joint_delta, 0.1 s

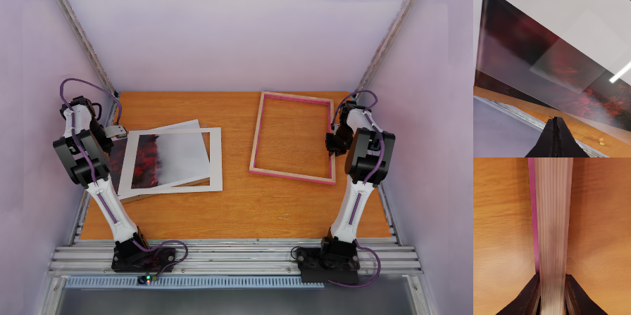R joints -12 128 98 -62 0 -3, 408 -396 28, -3 0 -100, -16 -99 1, 15. L joints 27 133 114 -71 0 80, 404 508 58, -1 1 -100, -81 -59 0, 0. Camera -163 4 967, 51 -1 -86, 0 -100 1

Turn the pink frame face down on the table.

R491553584479496427485
